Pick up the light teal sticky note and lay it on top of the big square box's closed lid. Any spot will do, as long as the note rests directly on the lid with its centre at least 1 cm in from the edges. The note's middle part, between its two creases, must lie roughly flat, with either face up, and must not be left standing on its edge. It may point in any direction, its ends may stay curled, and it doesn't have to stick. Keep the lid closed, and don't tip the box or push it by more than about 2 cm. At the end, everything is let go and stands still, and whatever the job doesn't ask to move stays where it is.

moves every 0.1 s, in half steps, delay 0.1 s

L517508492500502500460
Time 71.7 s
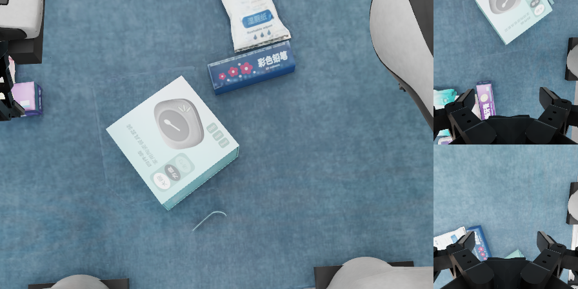C576 R560649315499600499505499400085e568564198 L434652305499600496507496400085e444563190

L534518482500504500460
L573538462500508500460
L610558443502512498460
L631574429504514498464
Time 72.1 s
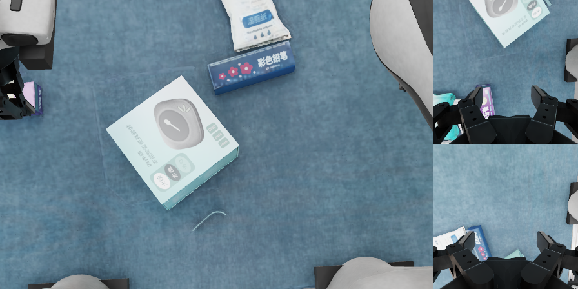C576 R560649315499600499505499400085e568564198 L440655302500600495503495400056e444564188

L638580422506516501472
L634584422506516501481
L628584423506516501489
L624588426506516499500
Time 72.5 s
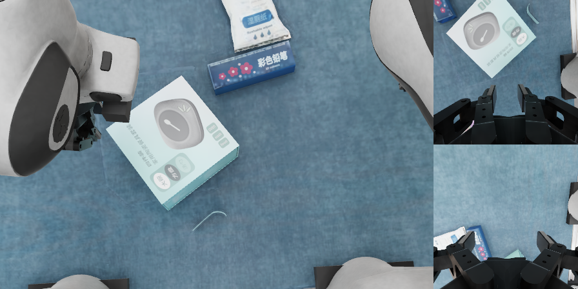C576 R560649315499600499505499400085e568564198 L461666292499600495493495400028e440567182

L622592428506516499500
L619598430506516499500
L617602432504518500500
L613612435502518500500
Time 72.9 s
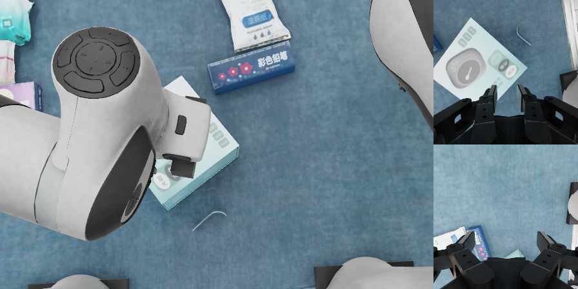C576 R560649315499600499505499400085e568564198 L477676283500600499484499401028e436567183

L610620437500516500500
L604634442498514500500
L596646443496512502500
L574644453494506501500
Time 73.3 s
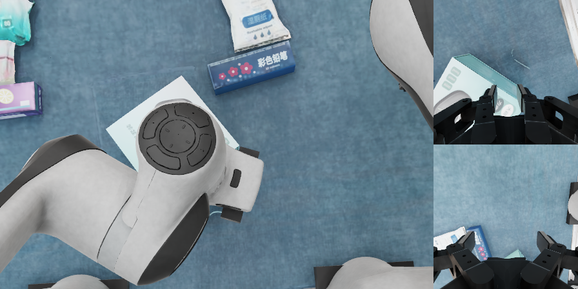C576 R560649315499600499505499400085e568564198 L493691276500600503474503404028e438561195

L557638459490502501500
L540608471490498499500
L528578483490496499500
L521548490492496499500
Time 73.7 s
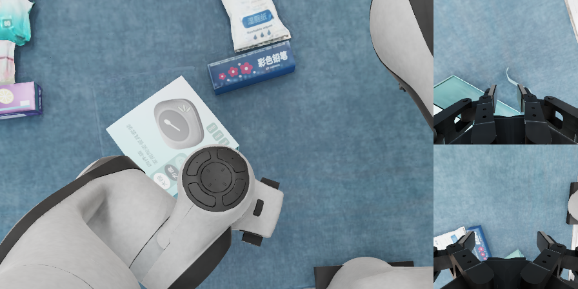C576 R560649315499600499505499400085e568564198 L499707271499600503470502405028e451556216

L517528496494496499500
L513514495
L510508497
L508506497
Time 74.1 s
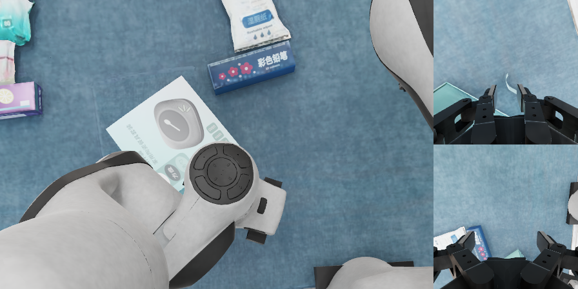C576 R560649315499600499505499400085e568564198 L500711271499600500471500404028e455557225

L507508495
L504508497
L502506496
L502504498
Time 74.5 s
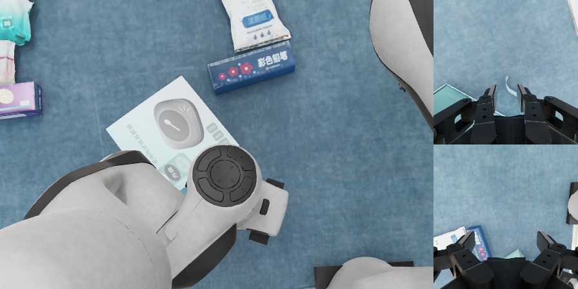C576 R560649315499600499505499400085e568564198 L501712270499600500472500404028e455557226

hold
hold
hold
hold
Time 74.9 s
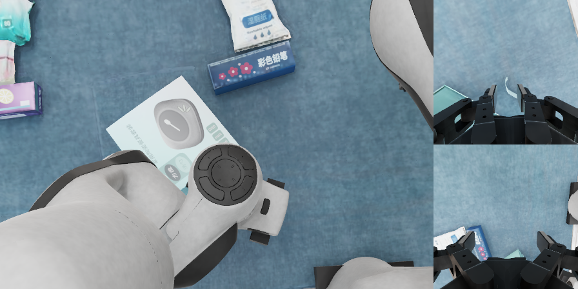C576 R560649315499600499505499400085e568564198 L502712270499600499472499404028e456557228

hold
L498512502502502500500
L498524502502506500500
L496540500
L495552495
L495548491
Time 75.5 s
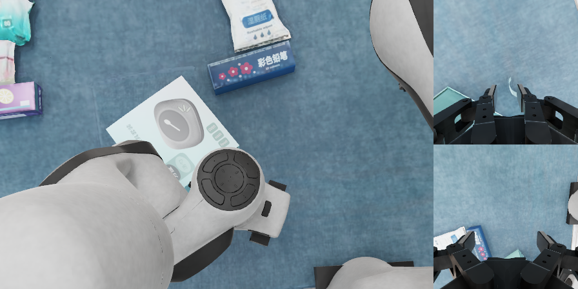C576 R560649315499600499505499400085e568564198 L502714271499600502469502405028e457557232

L497542492492498497500e506520597
L498532496492496497500
L502522500
L504512500
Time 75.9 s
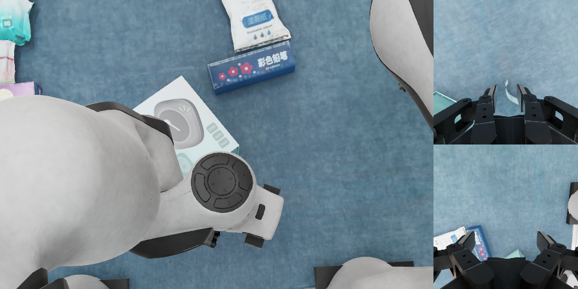C576 R560649315499600499505499400085e568564198 L501720270500600500469500405028e457560245

L504506502
hold
L500500504
L498500504502500502472
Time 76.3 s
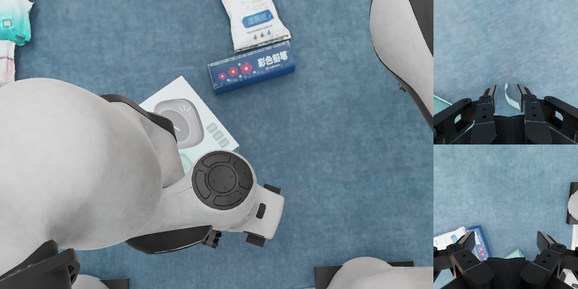C576 R560649315499600499505499400085e568564198 L502721270500600499470499405028e458560247

L498498504502500502472
L498490502502500502475
L498480502500500502484
L496458503500502502493
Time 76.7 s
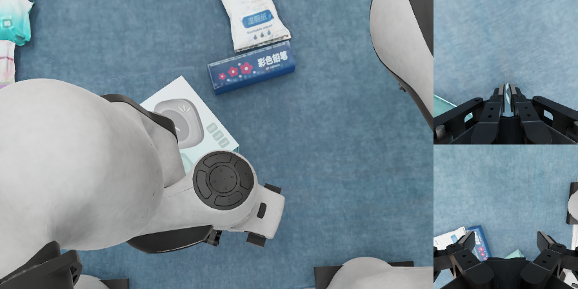C576 R560649315499600499505499400085e568564198 L502721270501600499471499404006e458560246

L487436507502504502495
L474412513498506500500e469472303
L466392518493508493500e447476286
L468396516491508489496e442482310
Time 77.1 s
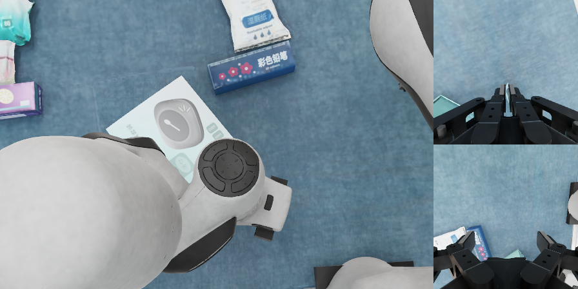C576 R560649315499600499505499400085e568564198 L503715271501600495473495404005e457558234

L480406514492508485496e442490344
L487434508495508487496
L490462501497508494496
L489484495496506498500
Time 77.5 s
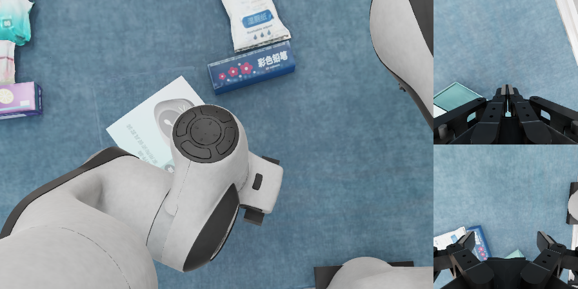C576 R560649315499600499505499400085e568564198 L501705274506600492472494404001e452556219

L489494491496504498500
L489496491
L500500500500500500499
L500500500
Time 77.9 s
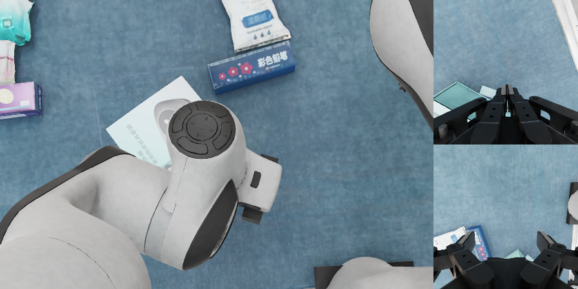C576 R560649315499600499505499400085e568564198 L501704274507599491471493405001e451556217

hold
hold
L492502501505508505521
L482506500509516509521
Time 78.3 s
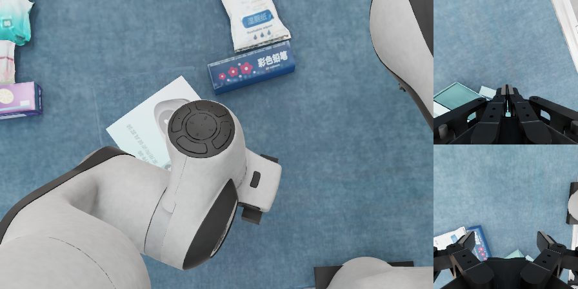C576 R560649315499600499505499400085e568564198 L501704274507599491471493405003e451556217

L470512500518534518518
L459518503527548527510
L455522507534558532500
L457524507538560535500
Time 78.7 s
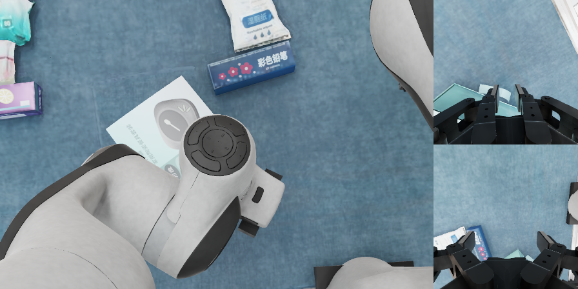C576 R560649315499600499505499400085e568564198 L498706273495600499451497413022e453557215

L461524507537554531500
L467524508531546526500
L471522509524530517500
L477520509517518510500
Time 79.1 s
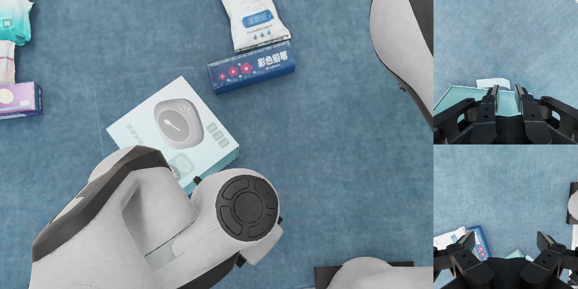C576 R560649315499600499505499400085e568564198 L494709273484598515432500427022e457558212

L483514510510508503500
L489508507506504501500
L494504503
L498504500
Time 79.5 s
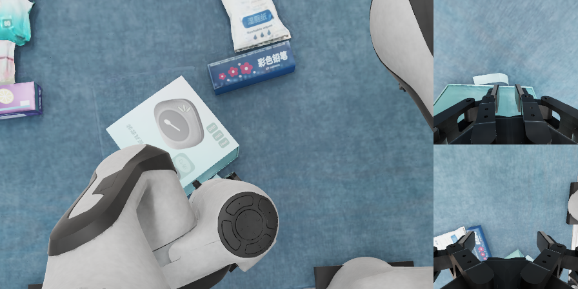C576 R560649315499600499505499400085e568564198 L492711274481596519428500431022e460559211

hold
Le507502493
L498504500e507502493
Le507502493
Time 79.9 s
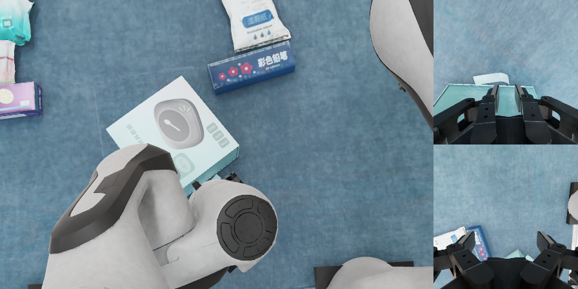C576 R560649315499600499505499400085e568564198 L492711274481596521428501431022e460559211

hold
hold
hold
hold
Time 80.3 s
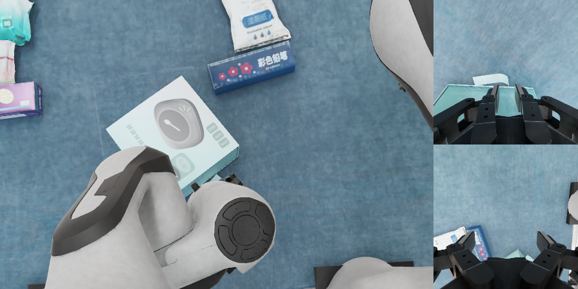C576 R560649315499600499505499400085e568564198 L492711274482596521428501431022e461559211

hold
hold
hold
hold
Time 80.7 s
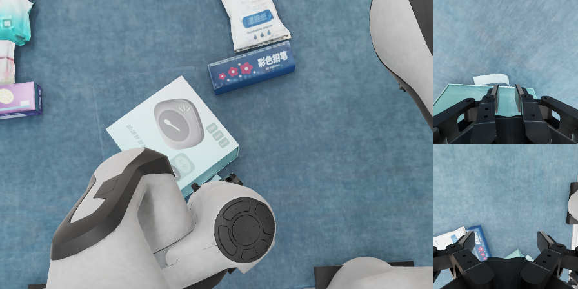C576 R560649315499600499505499400085e568564198 L492711274482596521428502430022e461559211

hold
hold
hold
L498514500500496500500
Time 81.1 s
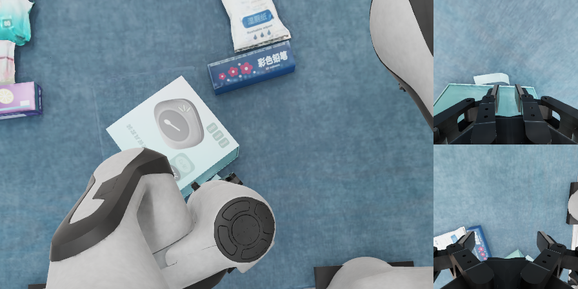C576 R560649315499600499505499400085e568564198 L492711274482596521428502431022e462559211

L498528500502494500500
L498542502502492498500
L502550500500492496500
L508544497499492494500
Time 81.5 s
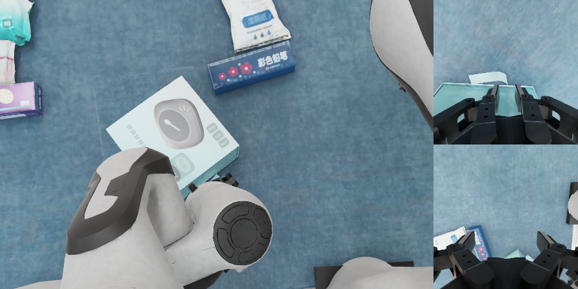C576 R560649315499600499505499400085e568564198 L489716275479595523428502430022e468561213

L517532496497494494500
L525518497497494494500
L529508497499496494500
L530502500499496494500
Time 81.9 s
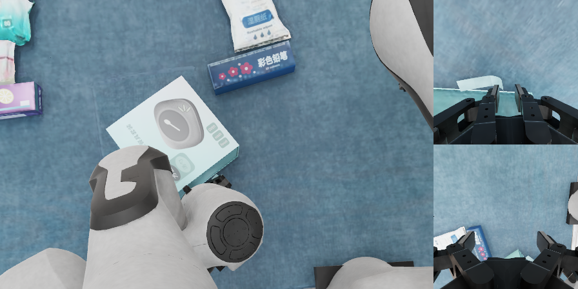C576 R560649315499600499505499400085e568564198 L487720275479595522429501429022e474563218

L528500499499496494500
L526498499499496494500
L526496499501496494500
L527496497501498494478
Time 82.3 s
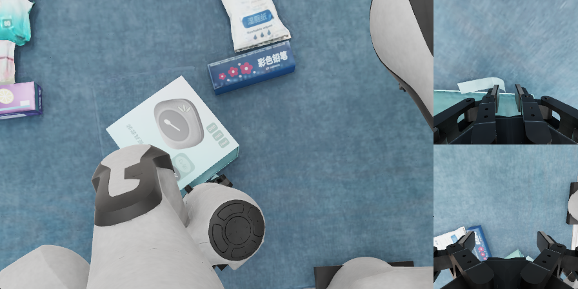C576 R560649315499600499505499400085e568564198 L488721275479595522429501429022e475563219

L523496497499498494478
L514498498498498496481
L506498497498498498490
L501494494498498498495e483492504
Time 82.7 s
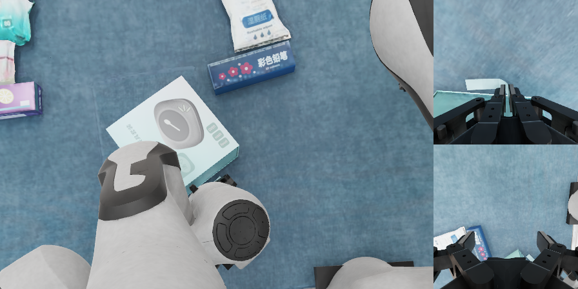C576 R560649315499600499505499400085e568564198 L491720276481596522430503429005e474563219

L501494494
L499496492
L497498492
L493500493
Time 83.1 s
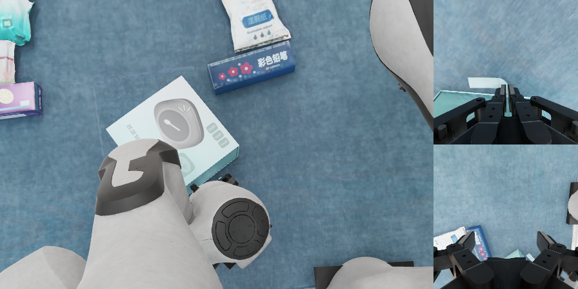C576 R560649315499600499505499400085e568564198 L492719275483596522430504428003e473562220

L491500495
L491500495
L491496495
L493490495
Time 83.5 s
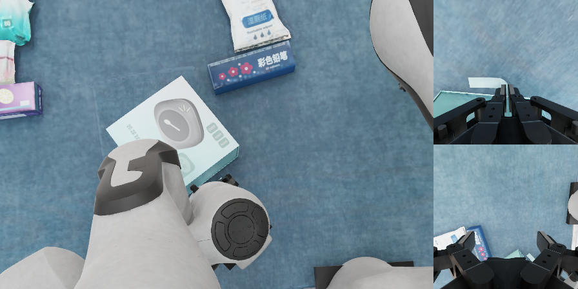C576 R560649315499600499505499400085e568564198 L492719275483596522430504428003e472562220

L497482496
L501478494
L503470492
L505466493
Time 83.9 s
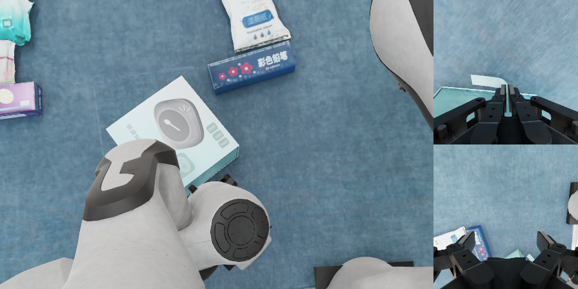C576 R560649315499600499505499400085e568564198 L491716275482596522431503428003e467560217

L505466493
L505468495
L502476500
L499482508
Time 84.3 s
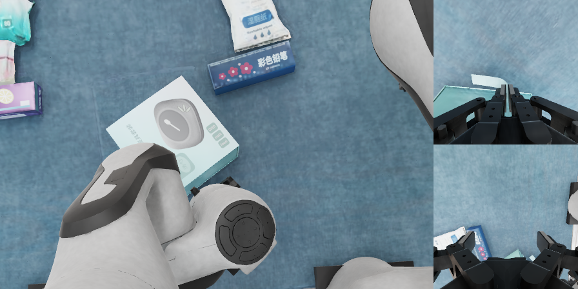C576 R560649315499600499505499400085e568564198 L493713272482596520432502427003e461559214

L496486514504504502497
L494488515504504502497
L496490514
L496490514
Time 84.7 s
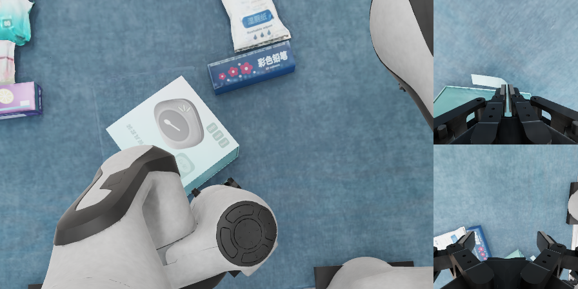C576 R560649315499600499505499400085e568564198 L493712272482596520432502427003e460558213

L497490512
L497492510
L499496506
hold
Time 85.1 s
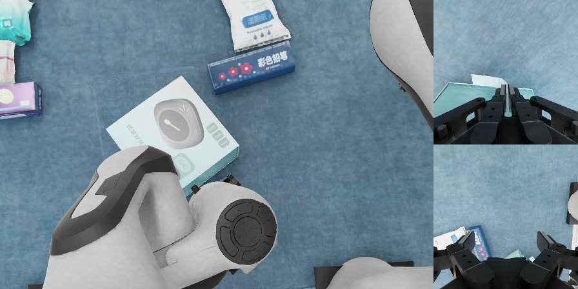C576 R560649315499600499505499400085e568564198 L492711274481596522430503428003e460559211

hold
L500502496
L500502496
L500502496
L502502496
L502502496
L502502496
L502502496
L502502496
L506486499
L510470499
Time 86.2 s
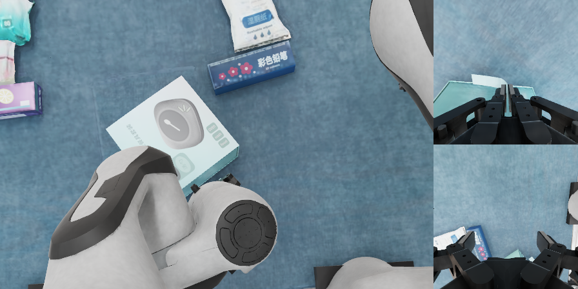C576 R560649315499600499505499400085e568564198 L492711274481596522430503428003e459559209

L519430506
L528394516
L528368534506494499497
L525354545512488497497
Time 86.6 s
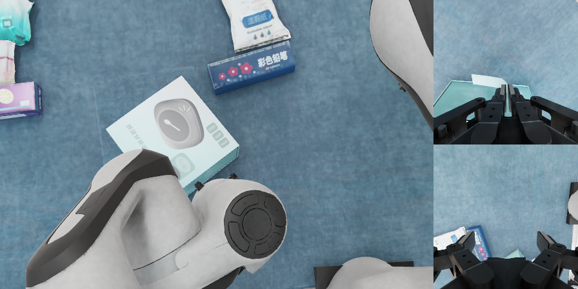C576 R560649315499600499505499400085e568564198 L494704273480596518432499427003e453559204

L506374553517468494497
L490402553521452492497
L476436551521438492497
L468460550521428492497
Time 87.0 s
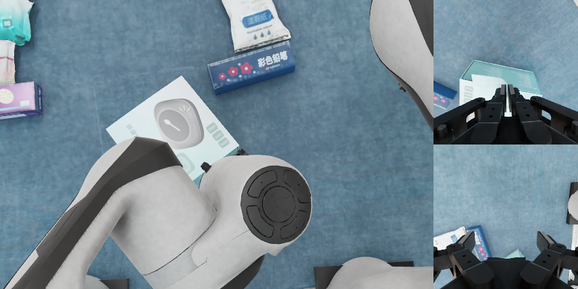C576 R560649315499600499505499400085e568564198 L496687278480596521443506418003e445563190

L465480552521424492497
L465492552521422492497
L468506550521422494497
L470516551523422495497
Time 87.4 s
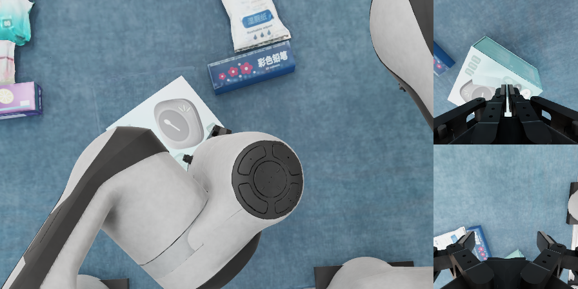C576 R560649315499600499505499400085e568564198 L490685285476595521479516404003e450565186

L478532548519436494497
L487546543517450494497
L498546532511468493497
L505542523505480495497
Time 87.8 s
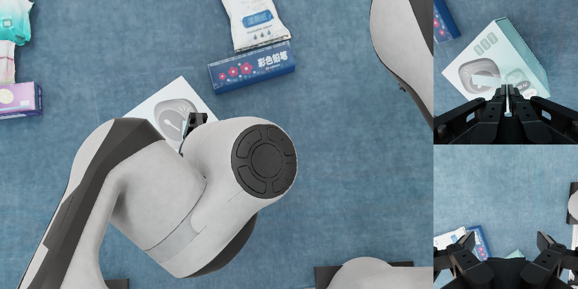C576 R560649315499600499505499400085e568564198 L486689289471593522503524403003e458566188

L508532515502490496497
L510524513502494496497
L510518515504496497497
L508512515506496499497
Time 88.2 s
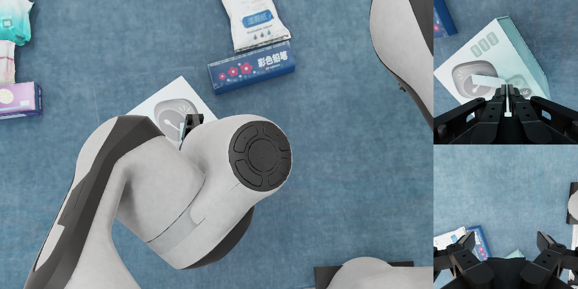C576 R560649315499600499505499400085e568564198 L486694290472594520509523403003e462564194

L506508517506496499497
L506504517506496499497
L506502517506498499497
L504502517
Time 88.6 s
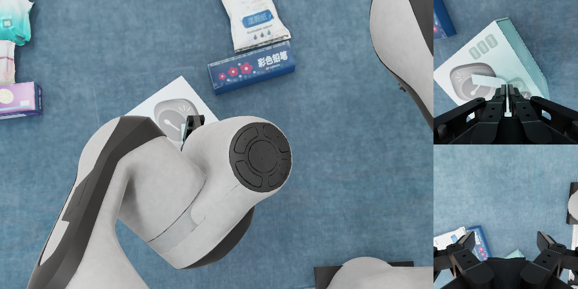C576 R560649315499600499505499400085e568564198 L487695290472594520509523403003e462564195

L504502517
L503502512
L503502508
L503502504
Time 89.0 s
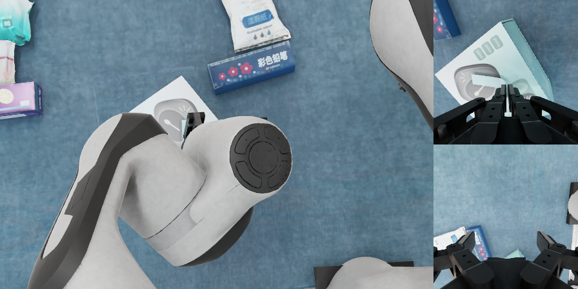C576 R560649315499600499505499400085e568564198 L487695292472593522510526404003e463564196

hold
hold
hold
hold
